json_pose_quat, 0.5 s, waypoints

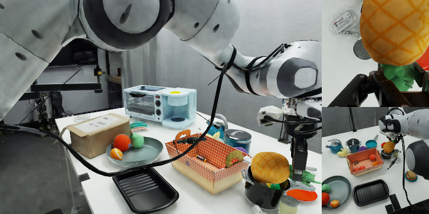R 711 -197 115, -2 -6 -100, 90 43 -4, 48. Camera 104 -407 457, 57 78 -26, 80 -60 -3
{"arm": {"position": [0.711, -0.197, 0.115], "rotation": [0.008, 0.534, 0.845, -0.029], "gripper": 0.048}}

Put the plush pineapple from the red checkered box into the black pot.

{"arm": {"position": [0.715, -0.199, 0.112], "rotation": [0.010, 0.538, 0.842, -0.027], "gripper": 0.008}}
